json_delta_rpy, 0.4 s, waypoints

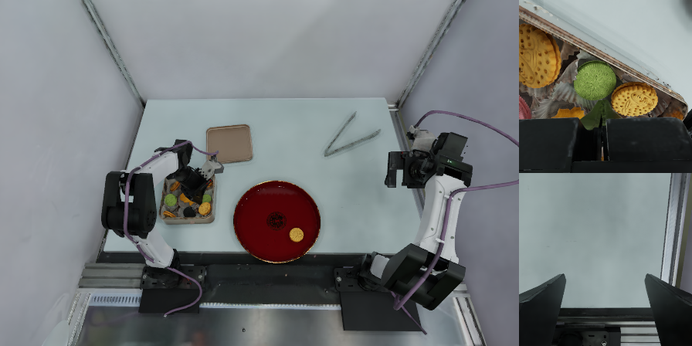R 254 -399 201, 56 0 -83, 1 -100 0, 85. L 261 248 37, -2 -38 -93, -78 -58 25, 0. Camera -169 6 959, 51 3 -86, 2 -100 -2

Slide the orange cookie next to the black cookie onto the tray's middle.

{"right": {"position": {"x": -0.2, "y": 0.3, "z": -0.3}, "rotation": {"roll": 0.1, "pitch": 0.1, "yaw": 0.0}}, "left": {"position": {"x": -7.7, "y": -5.5, "z": 0.5}, "rotation": {"roll": 0.0, "pitch": 0.1, "yaw": 0.5}}}
